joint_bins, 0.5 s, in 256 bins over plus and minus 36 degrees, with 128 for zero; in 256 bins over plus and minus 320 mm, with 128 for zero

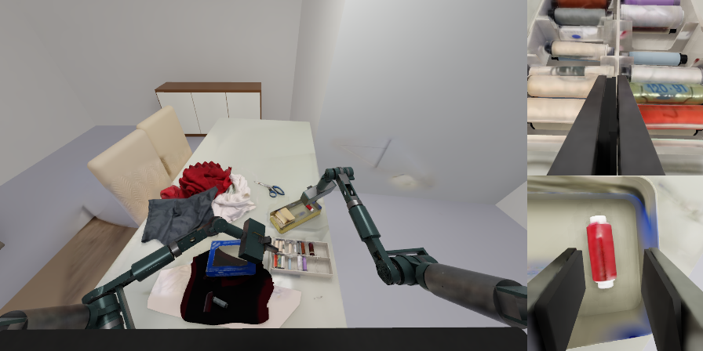R joints -55 93 86 -63 -3 77 -22, 718 -256 74, 35 -1 -94, 42 -89 17, 29. L joints -108 -91 142 -79 -55 55 56, 466 -51 52, -6 -79 -61, -100 8 0, 0. Torso joints 196. Base. Camera 104 0 780, 76 -1 -66, 0 -100 0

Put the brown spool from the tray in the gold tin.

129 125 123 127 133 130 131 92 128 128 128 128 128 128 128 0 128 128 128 128
